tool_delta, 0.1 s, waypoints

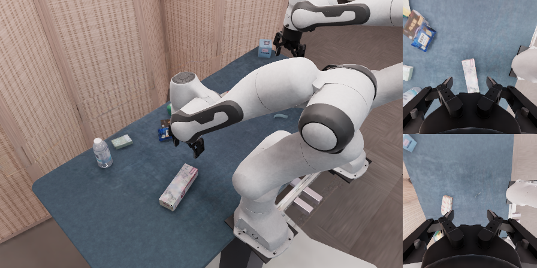R 363 774 1159, -3 100 0, 61 1 -79, 85. L -47 898 759, 0 100 0, 79 0 -62, 85. Camera 1078, 1 73 68, 100 -1 0

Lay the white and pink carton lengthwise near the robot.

L456509580499499492500
